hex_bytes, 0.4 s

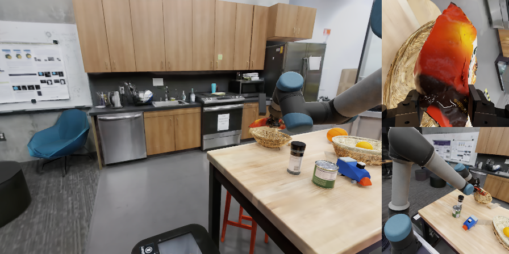R 375 241 834, 17 67 72, 15 -74 66, 38. Camera 399, -1 30 95, 100 2 0

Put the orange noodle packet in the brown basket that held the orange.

7EF7FF80D7F9802808FFF
